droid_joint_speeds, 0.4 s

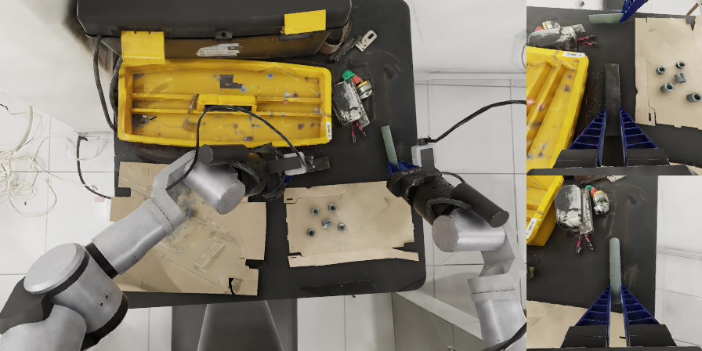R joints -3 -48 11 -84 -56 37 -104, 391 -405 25, 59 13 -80, 22 -98 0, 19. L joints -46 11 -54 -57 69 37 138, 371 -139 24, 13 -69 -71, -98 -18 0, 26. Camera 304 5 851, 6 -9 -99, 0 -100 9

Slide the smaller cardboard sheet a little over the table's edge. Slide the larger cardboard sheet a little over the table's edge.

[-0.03, 0.03, 0.03, 0.09, -0.02, -0.05, -0.05, 0.71, -0.08, -0.03, -0.13, 0.18, 0.27, -0.12, 0.16, 0.60]
